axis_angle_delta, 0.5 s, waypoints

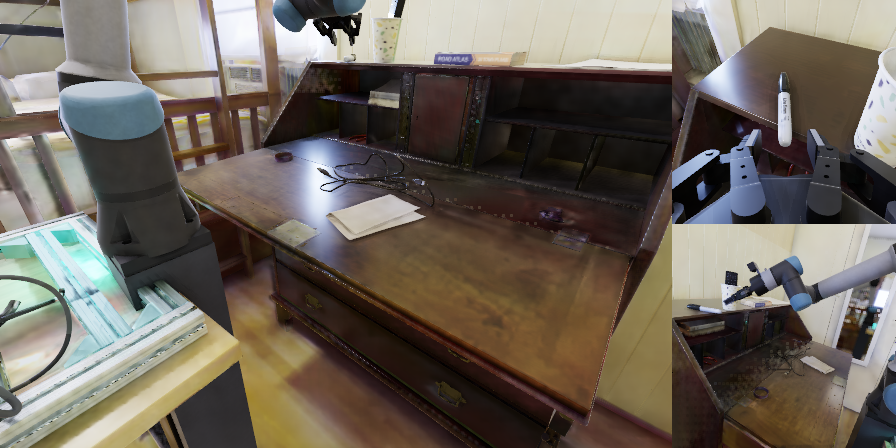R 666 198 309, 70 40 -59, 49 -87 -1, 42. Camera -122 -557 285, 62 62 -47, 70 -71 0

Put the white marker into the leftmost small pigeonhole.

position: 3.1 1.7 -3.6; rotation: -0.49 -0.80 -0.34 0.1; gripper: 4.3
